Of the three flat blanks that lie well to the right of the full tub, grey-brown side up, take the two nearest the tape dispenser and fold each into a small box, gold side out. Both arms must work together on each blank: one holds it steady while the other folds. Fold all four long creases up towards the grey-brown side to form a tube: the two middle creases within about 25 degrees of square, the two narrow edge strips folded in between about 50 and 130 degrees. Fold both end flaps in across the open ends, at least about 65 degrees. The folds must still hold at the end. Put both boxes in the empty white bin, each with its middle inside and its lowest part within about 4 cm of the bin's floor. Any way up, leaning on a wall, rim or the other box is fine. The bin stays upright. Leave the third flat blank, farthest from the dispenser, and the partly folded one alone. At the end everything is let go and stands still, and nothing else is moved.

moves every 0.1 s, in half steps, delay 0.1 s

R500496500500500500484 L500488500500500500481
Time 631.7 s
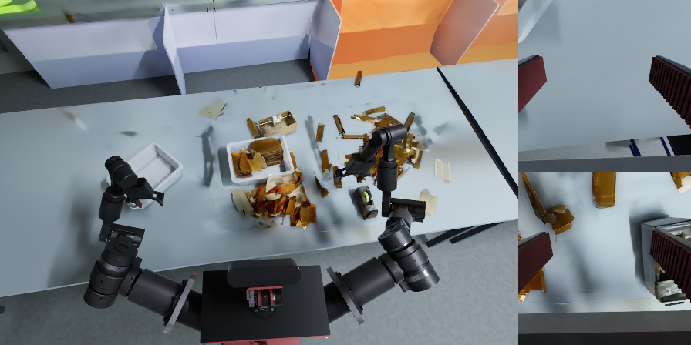C561 R607795400497600503600503505087e637764354 L386794368502600499600498507087e362767328

R501488504500502500485 L498476500500500500482
R501486504502502500489 L500472502502500500487e472470511
R499484504502502500480e525480508 L500472502502498500477e460462509
R501484504500502500482e531474509 L496472501500500500477
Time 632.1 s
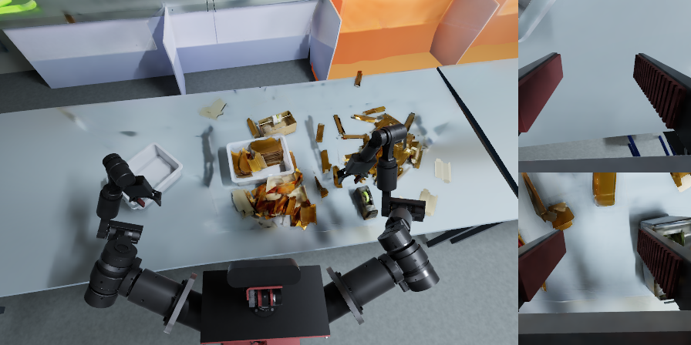C561 R607793399498600502600502505056e638762355 L386789368502600499600498507050e359762331

R503484507500498500486 L496472501500500500483
R501486506 L498472502e470464509
R501488504 L500478502e455460500
R501488504502502500493e528478505 L496482499502500502491
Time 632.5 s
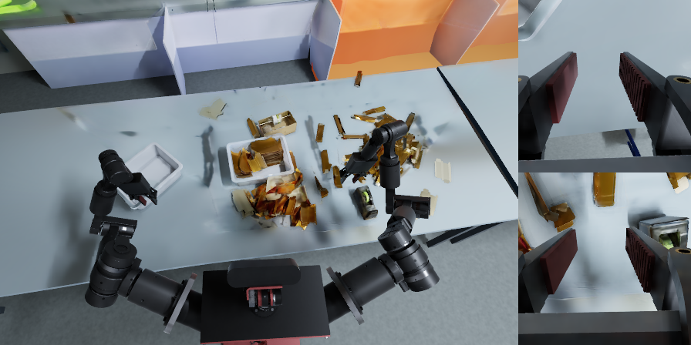C561 R607791399498600502600502506048e641759356 L387784368503600499600497507039e355757333

R499488504502502500492e534474504 L496482499502500502491
R503488505500500500494 L498482502500500500493e466464498
R503490505 L500484502e454456494
R501490504 L496484499
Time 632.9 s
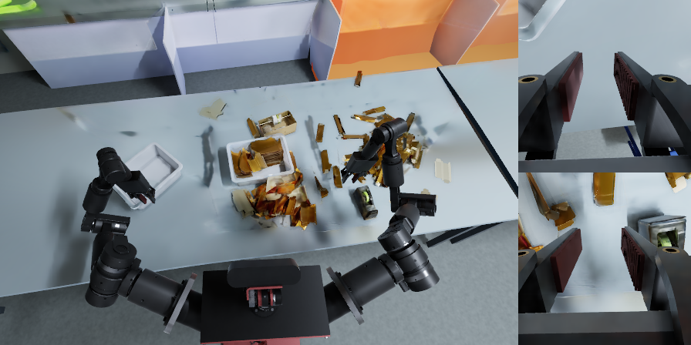C561 R607790399498600502600502506039e645756356 L387780368503600500600497507029e350751333

R499490504e528476503 L496486499
R499490504e534472502 L498488502e469464493
R503492505 L498490502e461458489
R503492507 L494490501
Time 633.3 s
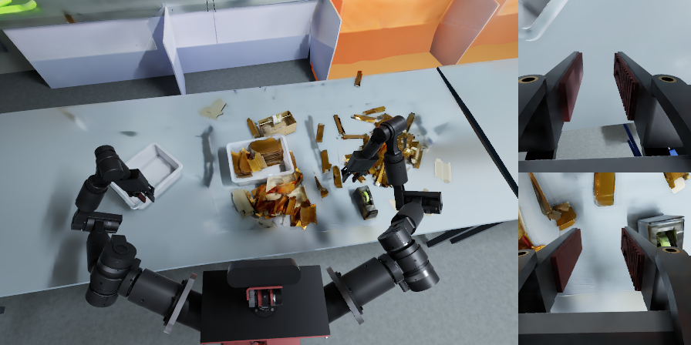C561 R607788399498600502600502506039e649753357 L387778368503600500600497507029e345745333

R501492504 L496492499
R499494504e524478500 L498492500e481476495
R499494504e529474499 L498492500e477472492
R504492503 L496492499
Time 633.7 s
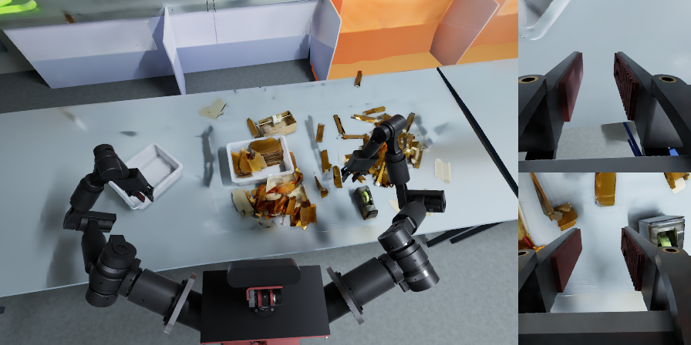C561 R607788399498600502600502506039e651751357 L386776368502600500600498507029e342741332

R503492505 L498494500
R500496502 L500496500
R499496504e524478500 L498496500e487482494
R499494504e529472499 L498494500e485480493
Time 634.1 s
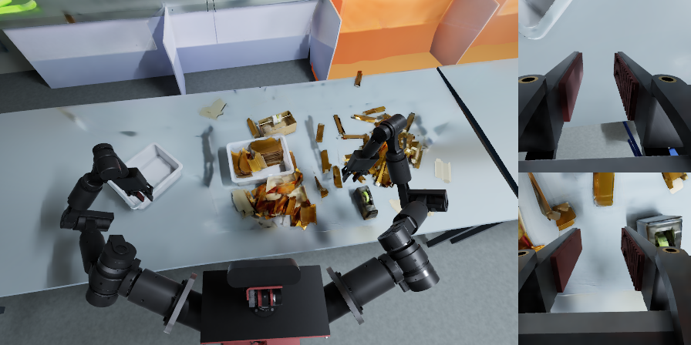C561 R607787400498600503600502505039e653749357 L386775368503600500600498507029e341739332

R502494502 L496494499
L498496500
R498498500 L498496500
R498496500 L500496500
